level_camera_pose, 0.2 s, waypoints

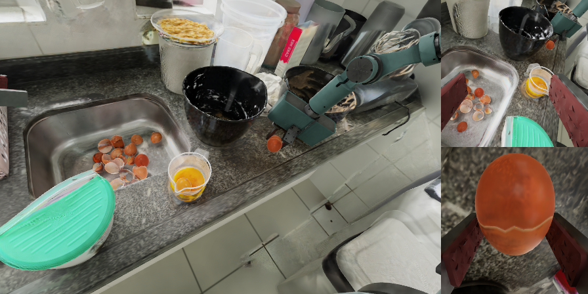R 250 443 409, -21 97 14, -90 -25 35, 42. L -227 194 208, 62 48 62, 77 -22 -60, 56. Base. Head -26 55. Camera 493, 14 77 62, 98 -18 0
R563611352479597514410475535042 L443549302562548562577478440056 B500500500 E500500

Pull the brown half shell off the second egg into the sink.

R563607349479597514410475536041 L443549302562549562577478440056
